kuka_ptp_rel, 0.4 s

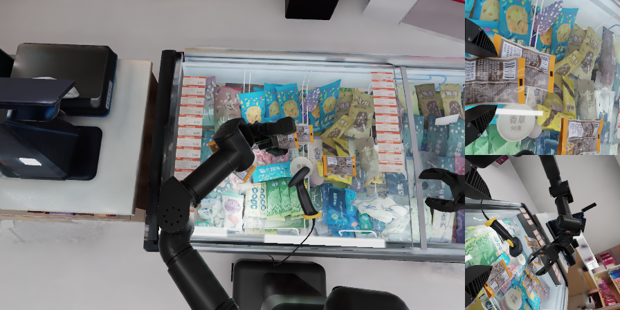R joints -19 -90 30 -98 -84 14 76, 386 -297 191, 8 98 -19, 88 -16 -45, 86. L joints -83 40 -89 -83 45 34 -43, 566 78 16, 15 -58 -80, -98 -19 -5, 66. Camera 237 247 1078, 24 1 -97, 4 -100 0

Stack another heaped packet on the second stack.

R: GRIP(86.0)
L: PTP_REL {A1 -1.07, A2 -0.38, A3 0.00, A4 -0.10, A5 -0.01, A6 0.91, A7 -0.90}
L: GRIP(57.1)
